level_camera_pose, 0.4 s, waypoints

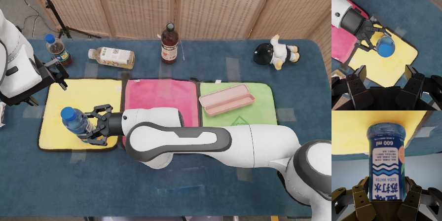R -261 735 224, -96 27 3, -5 -6 -100, 59. L -287 529 245, 0 100 -1, -82 0 -57, 69. Camera 836, 1 93 36, 100 -1 0
R435684306404527503495494400059 L428632311500600499418500443069

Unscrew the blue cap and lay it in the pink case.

R437684313404526508491499400020 L434640314500600500418500443069
